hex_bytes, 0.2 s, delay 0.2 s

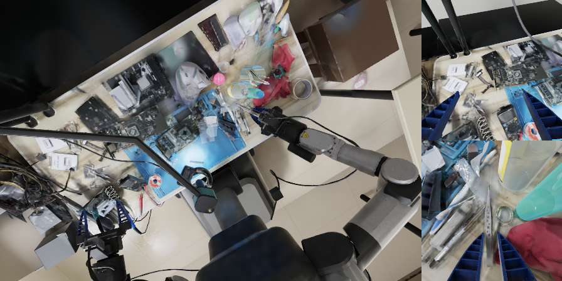R 343 986 -155, -51 82 26, 45 0 89, 20. L -242 740 -417, -19 59 79, 97 -2 24, 102. Camera 1003, 15 95 -26, 99 -15 0

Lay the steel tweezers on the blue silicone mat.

8007FE82B800800800CB2800800800800800800000
